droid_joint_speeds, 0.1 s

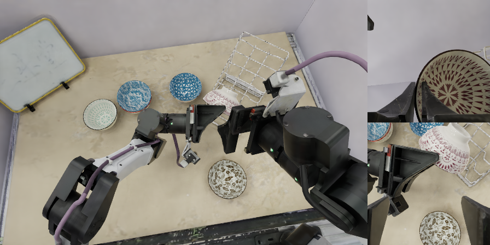R joints 29 64 71 -39 11 23, 298 -162 286, 82 23 -53, 12 -97 -23, 87. L joints -37 133 80 70 65 95, 369 -146 205, -22 -97 13, 31 -20 -93, 6. Camera 143 -16 738, 36 -4 -93, -15 -99 -1

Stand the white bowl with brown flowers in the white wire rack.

[0.00, 0.00, 0.00, 0.00, 0.00, 0.00, 0.00, -0.06, 0.35, 0.04, 0.17, -0.14, 0.18, 1.00]
